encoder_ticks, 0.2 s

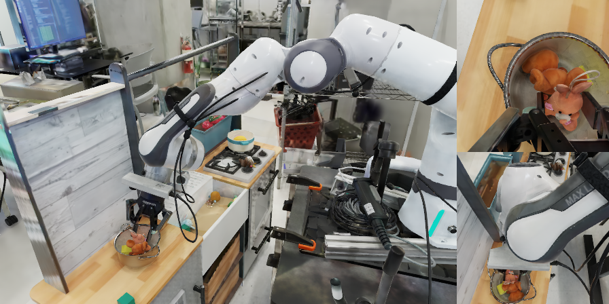R joints 2 69 8 -71 39 144 55, 735 170 62, 10 50 -86, 98 7 16, 44. Camera 256 766 715, 30 -83 -47, -94 -33 0
2065,2838,2135,1236,2496,3686,2677,44

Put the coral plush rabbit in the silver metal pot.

2060,2819,2136,1218,2494,3684,2678,43
